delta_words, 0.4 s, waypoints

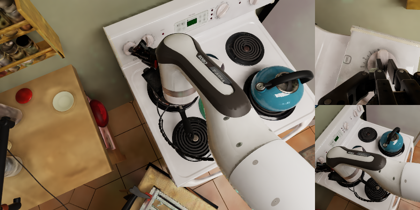R -90 595 366, -77 42 49, -37 -91 21, 13. Camera 791, 0 97 26, 100 0 0

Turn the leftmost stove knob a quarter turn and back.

R right 2 tipnear 6 cw 5 tipleft 15 close 13
